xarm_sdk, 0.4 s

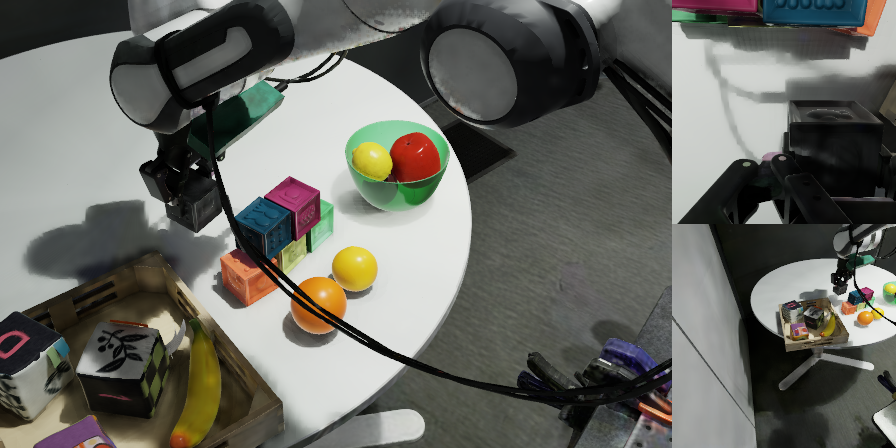R 762 -56 95, 3 0 -100, 0 100 0, 52. Camera 121 525 824, 42 -60 -68, -82 -57 0
arm.set_servo_cartesian([762.4, -56.0, 95.1, -179.8, 1.7, -179.8])
arm.set_gripper_position(505)

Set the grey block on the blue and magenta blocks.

arm.set_servo_cartesian([683.6, -85.3, 191.6, -180.0, -0.3, -181.1])
arm.set_gripper_position(132)
